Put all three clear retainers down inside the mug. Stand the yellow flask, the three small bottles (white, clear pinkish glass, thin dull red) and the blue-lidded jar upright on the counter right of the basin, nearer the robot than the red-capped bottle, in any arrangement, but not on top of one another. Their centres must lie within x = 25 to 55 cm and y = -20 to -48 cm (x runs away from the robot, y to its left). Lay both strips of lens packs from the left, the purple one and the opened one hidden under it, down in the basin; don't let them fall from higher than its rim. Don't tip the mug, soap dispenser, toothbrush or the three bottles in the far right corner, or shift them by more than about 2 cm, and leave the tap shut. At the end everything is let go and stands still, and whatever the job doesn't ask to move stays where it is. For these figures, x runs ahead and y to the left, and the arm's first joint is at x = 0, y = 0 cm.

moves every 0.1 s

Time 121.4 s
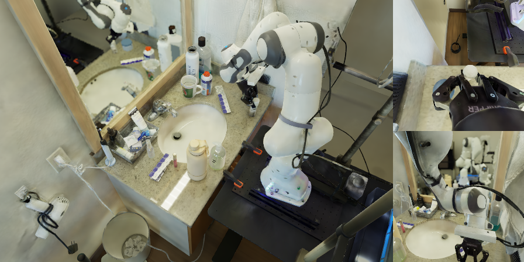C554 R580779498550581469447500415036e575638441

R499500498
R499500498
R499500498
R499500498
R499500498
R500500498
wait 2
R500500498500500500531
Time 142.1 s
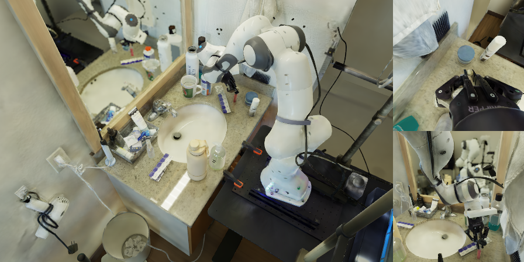C554 R557778522558581498496500400022e565646446

R500500500500500500540
R500500500500500500532
R500500500500500500523
R500500500500500500514
R500500500500500500506
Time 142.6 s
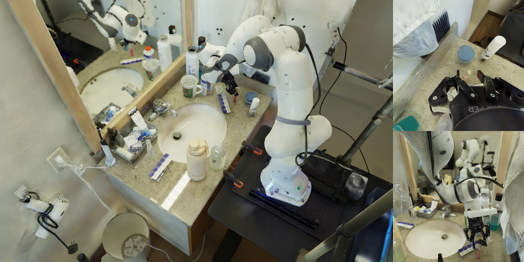C554 R557778522558581498496500400058e565646446

hold
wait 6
R500486500
R500472500
R491458492500501501500
R482448483501502504500
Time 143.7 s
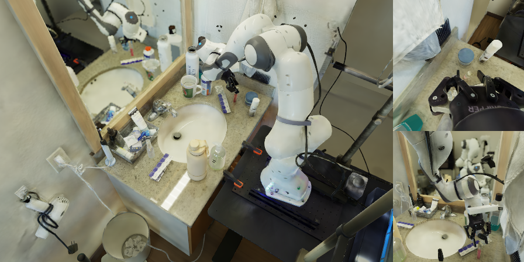C554 R556772523559581498495501400058e566644444

R471458472500502506493
R466472464500503507493
R465487457500504507495
R475496463500504505500
R476499463500504505500
